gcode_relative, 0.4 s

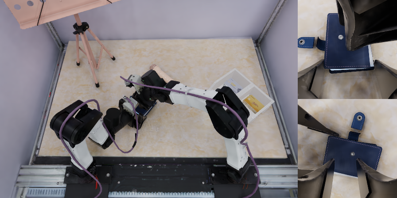R 322 80 61, 26 61 -75, 90 -44 -4, 38. L 292 103 21, 72 -61 -33, -64 -77 1, 83. Camera -158 15 962, 48 3 -87, 1 -100 -3

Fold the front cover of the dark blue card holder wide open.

T1 G91 G1 X-17.7 Y-28.2 Z-6.4 A4.8 B-3.1 C-2.2 S38.5
T2 G91 G1 X-2.2 Y5.2 Z22.1 A-0.1 B0.7 C-0.1 S90.8
